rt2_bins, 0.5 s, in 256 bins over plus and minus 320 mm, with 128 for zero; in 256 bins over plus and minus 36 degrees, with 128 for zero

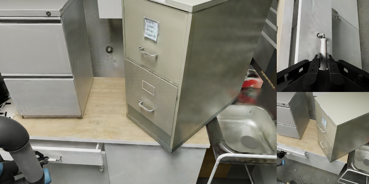R 511 260 -77, 68 -39 -62, -67 1 -75, 12. Camera -208 -288 976, 79 3 -61, 4 -100 0

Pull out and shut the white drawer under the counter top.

0 122 128 128 128 128 128 255
